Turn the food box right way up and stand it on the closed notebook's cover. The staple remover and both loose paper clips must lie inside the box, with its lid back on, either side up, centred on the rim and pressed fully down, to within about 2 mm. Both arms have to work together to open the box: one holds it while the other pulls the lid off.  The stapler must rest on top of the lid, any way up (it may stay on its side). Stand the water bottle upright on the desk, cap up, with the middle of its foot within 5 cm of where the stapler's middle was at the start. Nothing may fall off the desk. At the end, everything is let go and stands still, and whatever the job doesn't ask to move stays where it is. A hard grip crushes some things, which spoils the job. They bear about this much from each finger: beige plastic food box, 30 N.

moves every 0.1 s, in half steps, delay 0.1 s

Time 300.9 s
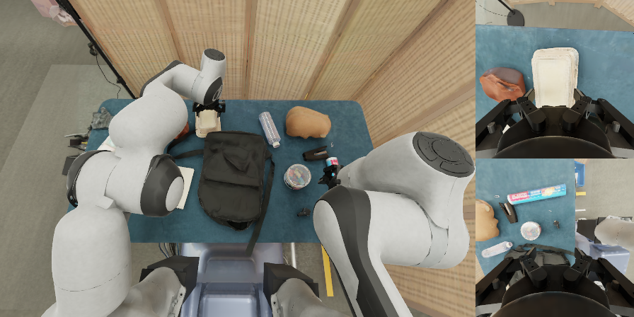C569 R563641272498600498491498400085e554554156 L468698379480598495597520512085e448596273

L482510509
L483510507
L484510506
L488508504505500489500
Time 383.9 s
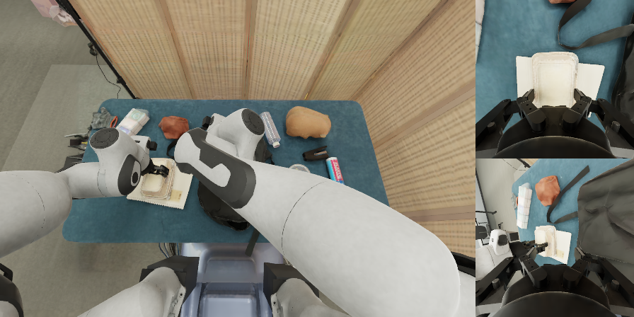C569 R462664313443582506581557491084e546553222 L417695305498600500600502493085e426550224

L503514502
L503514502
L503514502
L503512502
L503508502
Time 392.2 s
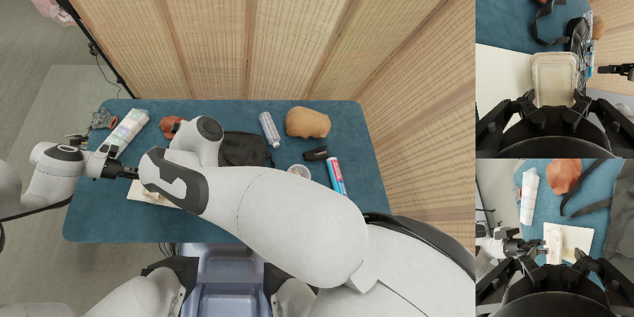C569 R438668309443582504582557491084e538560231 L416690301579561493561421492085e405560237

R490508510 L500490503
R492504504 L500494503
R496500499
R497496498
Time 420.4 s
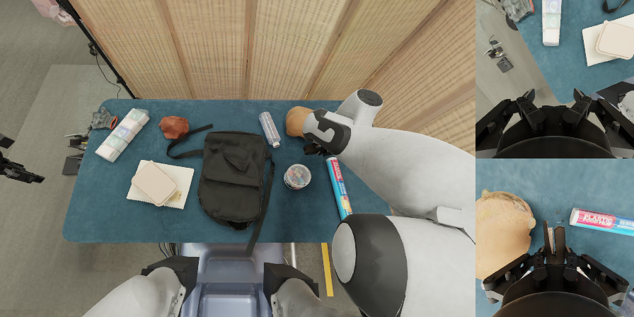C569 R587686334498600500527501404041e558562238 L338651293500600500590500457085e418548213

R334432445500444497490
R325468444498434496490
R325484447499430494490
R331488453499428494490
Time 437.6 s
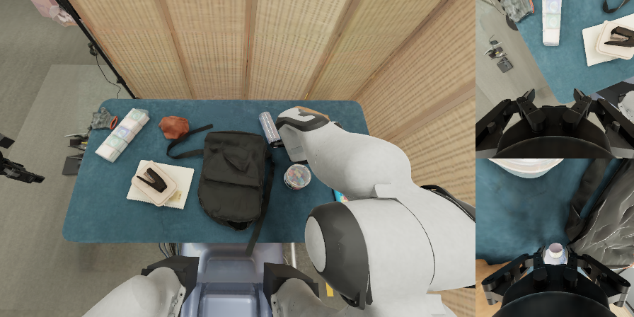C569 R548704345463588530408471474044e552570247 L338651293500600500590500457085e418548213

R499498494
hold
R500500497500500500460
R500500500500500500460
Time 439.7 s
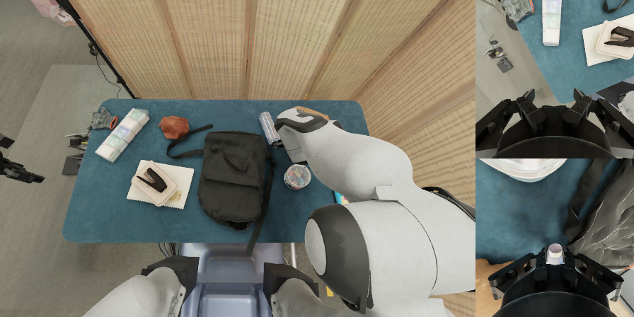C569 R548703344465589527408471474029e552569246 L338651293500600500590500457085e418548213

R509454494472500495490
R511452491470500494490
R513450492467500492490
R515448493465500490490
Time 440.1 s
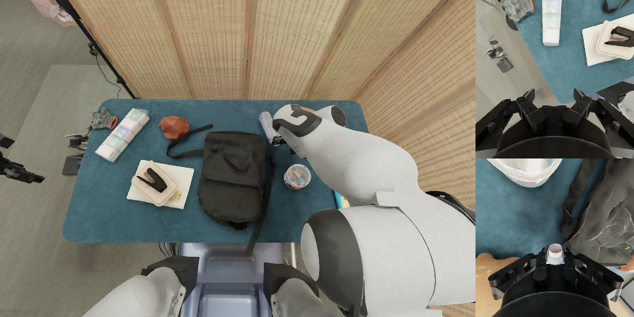C569 R548698344467593517407471476029e550568245 L338651293500600500590500457085e418548213

R515446496464500489490
R517446497464500489490
R521444498460500487490
R523444502460498484490
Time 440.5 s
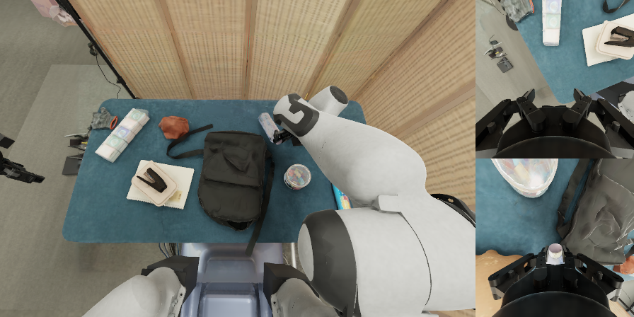C569 R548691343470595501407470479029e549567244 L338651293500600500590500457085e418548213

R529446508458498480490
R530448513459496479490
R535450517456492476490
R540450520452488474490
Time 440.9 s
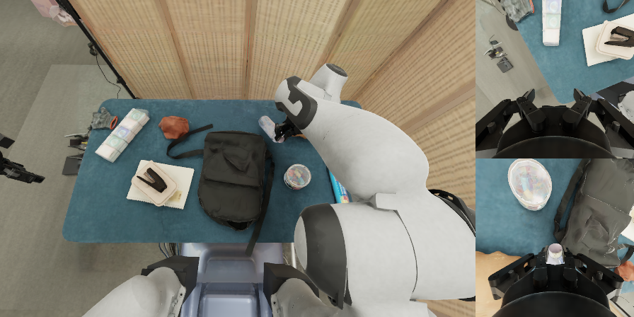C569 R549683342474595482406471482029e548570247 L338651293500600500590500457085e418548213

R548446521453482470490
R556446522454476468490
R567438520456468465490
R575432515459460461490
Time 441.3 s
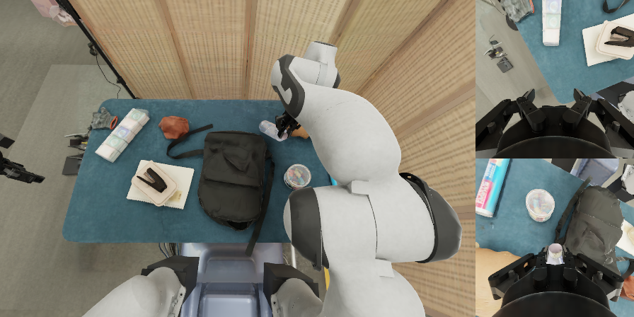C569 R551675342486590459406475476029e547580255 L338651293500600500590500457085e418548213

R579430513463452462490
R577428512466448462490
R572432509467446460490
R567434505470446459490
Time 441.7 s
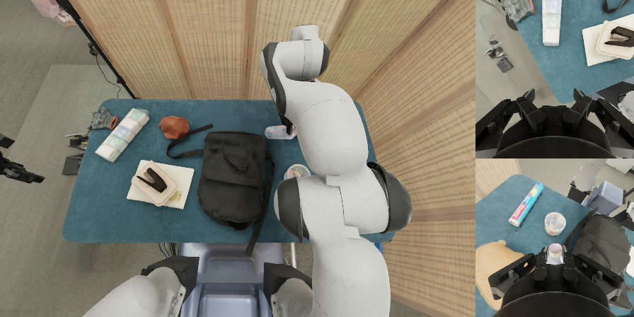C569 R558666342511581443412482457029e546593263 L338651293500600500590500457085e418548213

R560440501472444456490
R554442496474444453490
R560440488477444450490
R567436481478446451490
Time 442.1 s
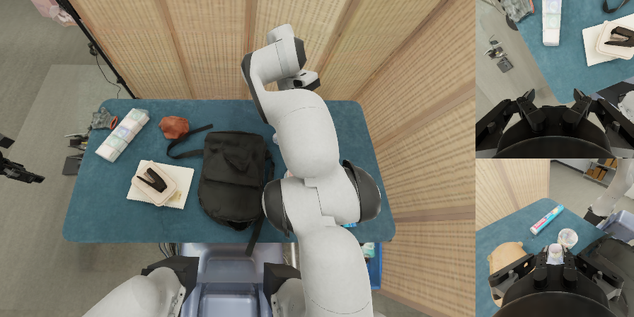C569 R564661342541570441426489434029e541600265 L338651293500600500590500457085e418548213

R595442471483448451490
R621442460483450454490
R643446448485456458490
R652450440487460462490
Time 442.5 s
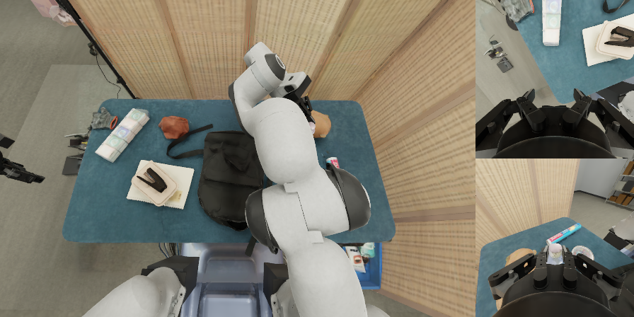C569 R574658342571552452446498416029e532593260 L338651293500600500590500457085e418548213

R637468439491466467490
R615484443494472474490
R575500455497482481490
R543508469500488486490
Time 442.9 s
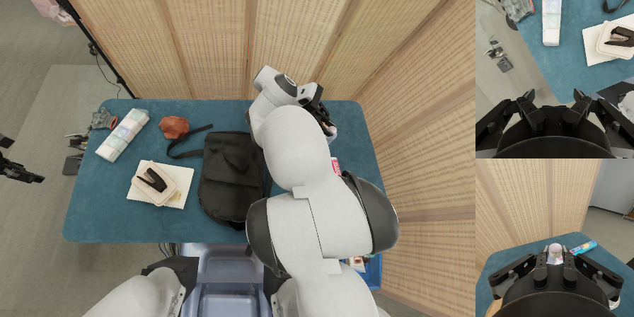C569 R591658337584540462460498408029e532582253 L338651293500600500590500457085e418548213

R524496483504492488490
R517480493506494487490
R517468497506496487490
R519460501506498487490
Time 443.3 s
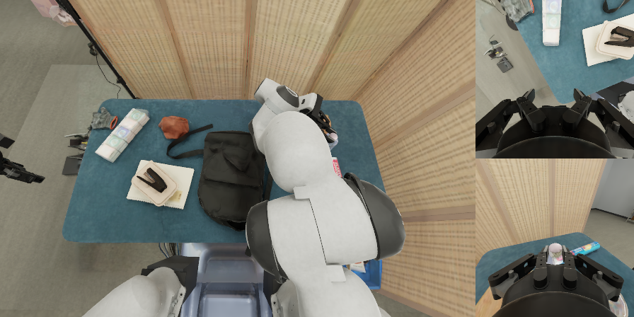C569 R593663334585538465463497407029e532581252 L338651293500600500590500457085e418548213

R522460500505498489490
R523460502505498489490
R521466498506500492490
R512478496505500493490
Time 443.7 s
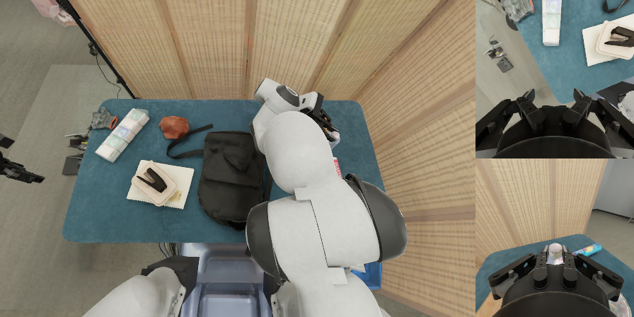C569 R595661334587537466464500407029e532580251 L338651293500600500590500457085e418548213

R505490496
hold
R496504499
R497504500
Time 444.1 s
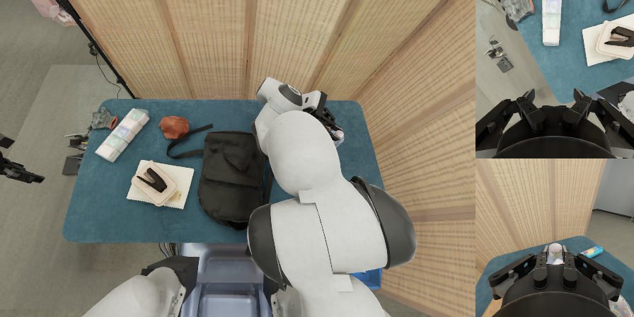C569 R596658334587535467464502407029e532578250 L338651293500600500590500457085e418548213

hold
R502500504
R504500505
R502500504
R502500504
R501502506
R501502506
R498516506
R495530507
R494540508
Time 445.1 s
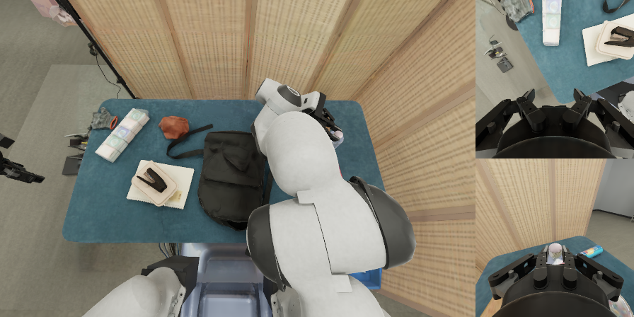C569 R595659333588535467464502407029e532578250 L338651293500600500590500457085e418548213

R493546507
R494544505
R492538504
R492532504
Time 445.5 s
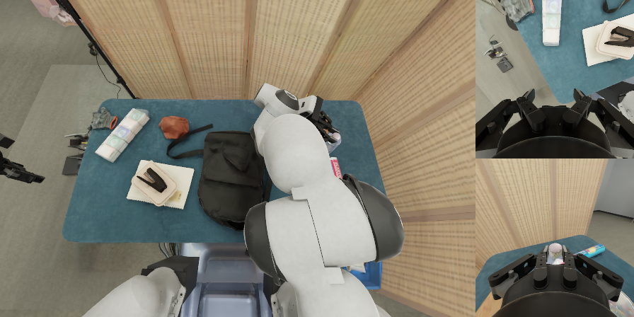C569 R596663334588534468465502406029e531581252 L338651293500600500590500457085e418548213

R492528504
R492522504501504506490
R492518504501504506490
R492514504501504506490
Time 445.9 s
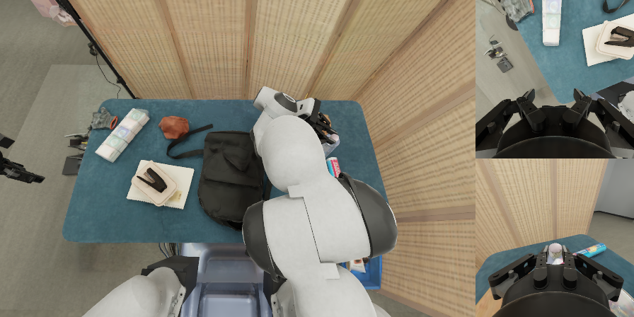C569 R596666334589533468466502406029e530582253 L338651293500600500590500457085e418548213

R492514504501506506490
R493514503501506506490
R493516503501506506490
R494514501499504504490
R496508499
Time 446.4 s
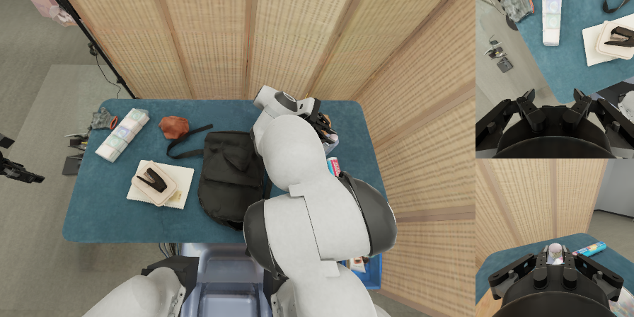C569 R595667335588535468465502406029e531582253 L338651293500600500590500457085e418548213

R497502498
R495498497
R496498495
R496498495
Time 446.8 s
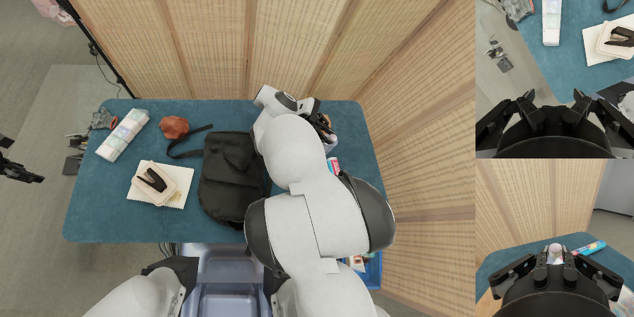C569 R595668335587535467464502407029e531583254 L338651293500600500590500457085e418548213

R498498496
hold
hold
hold
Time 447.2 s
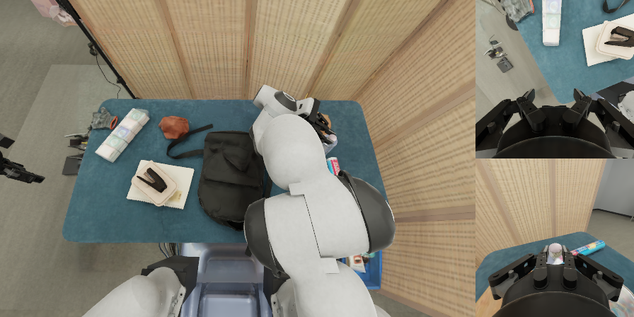C569 R594668335587535466464501407029e531583254 L338651293500600500590500457085e418548213

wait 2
R501500498
R501502498
R501502498500500500533
R501502498500500500533
R501502498500500500533
R502504501500500500526
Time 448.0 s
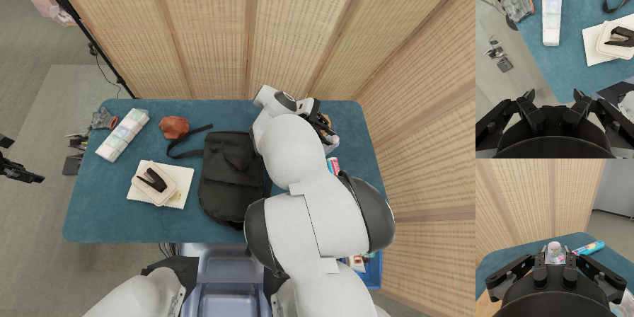C569 R594667334587535466463501407040e531583254 L338651293500600500590500457085e418548213

R500506503502500501517
R500506503502500501509
R500506503
R502506501
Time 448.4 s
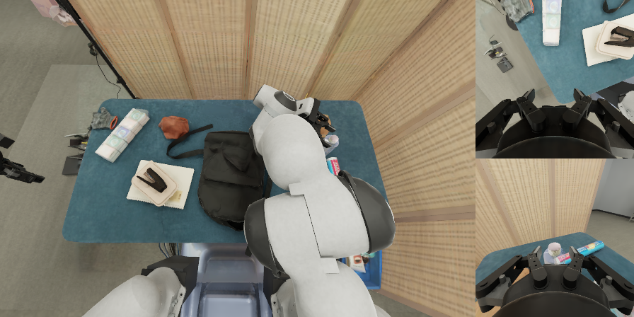C569 R594667334587535466463501407062e531583254 L338651293500600500590500457085e418548213

R502506501
R500506503
R500506503
R500506503
R500504503
R483496510
R463488518
R444478524
R431468525
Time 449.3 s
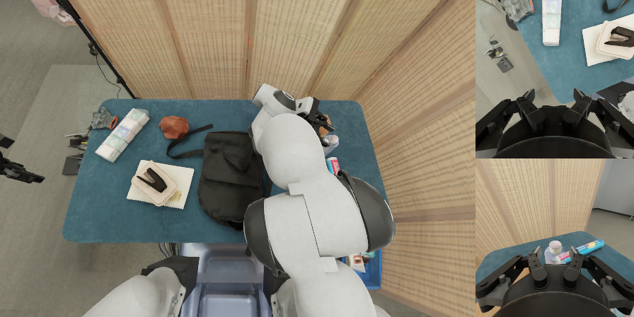C569 R593667336587537467463502407062e531584254 L338651293500600500590500457085e418548213

R421450523
R418438523495500497500
R422432521495500497500
R429432521495502497500
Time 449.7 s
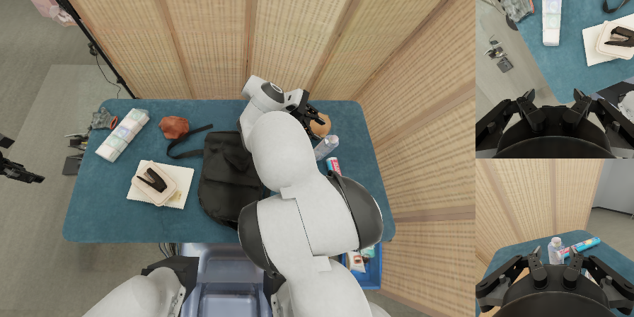C569 R582661340587537468464503407062e528585254 L338651293500600500590500457085e418548213

R444442514495502497500
R458452512495502497500
R475470504495502497500
R486482500495504497500
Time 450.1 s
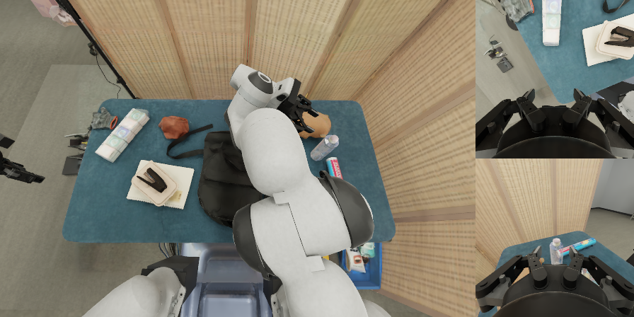C569 R574654343587537468465503406062e526586253 L338651293500600500590500457085e418548213

R493490495495504497500
R495492494495504497500
R497490493495502497500
R497488493
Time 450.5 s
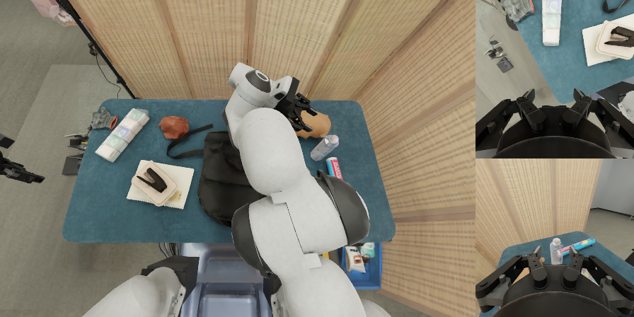C569 R573653344587537468464502407062e526587254 L338651293500600500590500457085e418548213

R498488496
R498492496
R498494499
hold
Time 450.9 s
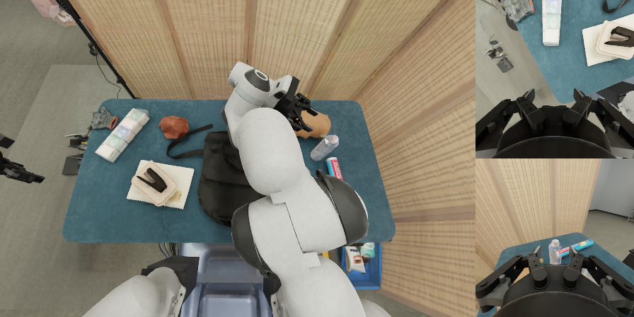C569 R572652343587536466463501407062e526588254 L338651293500600500590500457085e418548213

hold
hold
hold
hold
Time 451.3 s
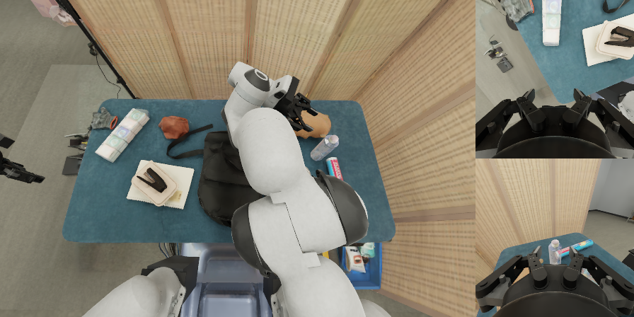C569 R572652343587535466463501407062e526588254 L338651293500600500590500457085e418548213

hold
hold
hold
hold
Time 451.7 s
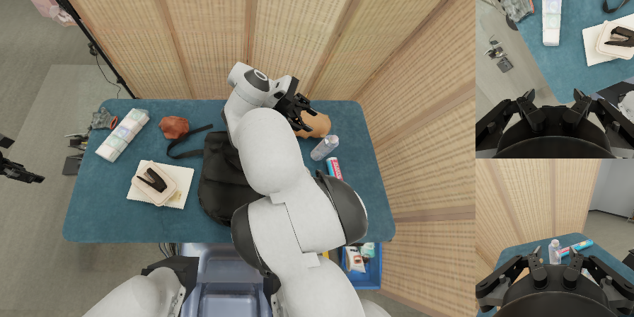C569 R572652343587535466464501407062e525588254 L338651293500600500590500457085e418548213

hold
hold
hold
hold
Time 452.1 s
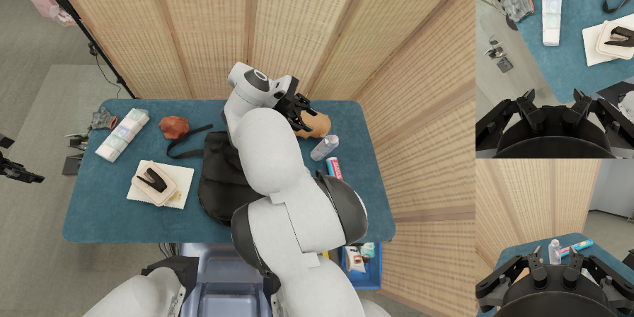C569 R572652343587535466464501407062e525588254 L338651293500600500590500457085e418548213

done
